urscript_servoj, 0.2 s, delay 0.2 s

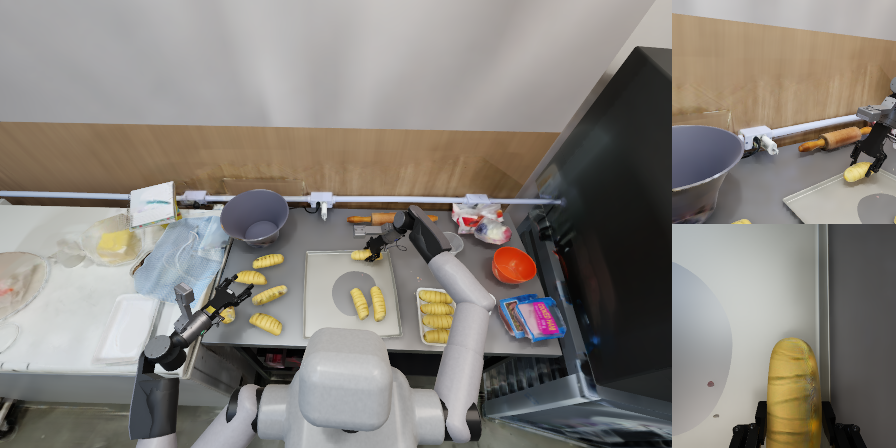R joints 89 26 -91 -53 28 18 74, 565 -80 41, 4 43 -90, 100 6 7, 43. L joints 63 40 -71 -131 -72 23 -40, 336 338 209, 85 -51 -16, -50 -86 8, 63. Camera -60 29 1018, 62 2 -78, 3 -100 0
servoj([1.5512, 0.4577, -1.5804, -0.9200, 0.4947, 0.3216, 1.2918]) # right
rq_move(98) # right
servoj([1.0992, 0.6911, -1.2432, -2.2906, -1.2564, 0.3959, -0.6924]) # left
rq_move(26) # left

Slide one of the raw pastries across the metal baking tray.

servoj([1.5622, 0.4579, -1.6276, -0.9144, 0.5259, 0.3048, 1.2727]) # right
rq_move(44) # right
servoj([0.7297, 1.0455, -0.5140, -1.9920, -1.1396, -0.1545, -0.9050]) # left
rq_move(32) # left
